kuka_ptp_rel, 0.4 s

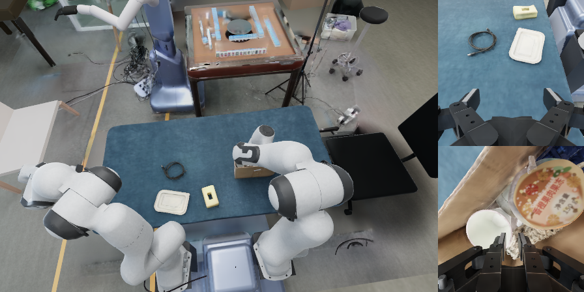R joints 37 -3 -31 -153 18 154 -7, 433 -192 122, 7 16 -98, -73 -66 -16, 18. L joints 36 19 19 -112 -30 89 111, 348 547 197, 1 -71 -71, -100 -2 0, 85. Camera -101 -3 1233, 50 -3 -86, -11 -99 -3

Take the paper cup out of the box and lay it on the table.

R: PTP_REL {A1 -0.17, A2 1.68, A3 0.91, A4 0.17, A5 2.90, A6 1.01, A7 -1.99}
L: GRIP(85.0)
